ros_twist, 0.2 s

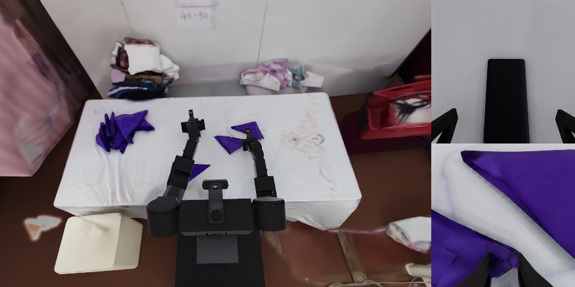R 548 -204 18, 63 16 -76, 25 -97 1, 25. L 650 142 89, 67 9 -74, 13 -99 0, 99. Camera -160 -12 1343, 47 1 -88, -2 -100 -2

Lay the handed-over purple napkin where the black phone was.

right_twist: {linear: {x: 0.000, y: 0.000, z: 0.000}, angular: {x: 0.00, y: 0.02, z: 0.00}}
right_gripper: {position: 0.010}
left_twist: {linear: {x: 0.000, y: 0.000, z: 0.000}, angular: {x: 0.00, y: 0.00, z: 0.00}}
left_gripper: {position: 0.100}
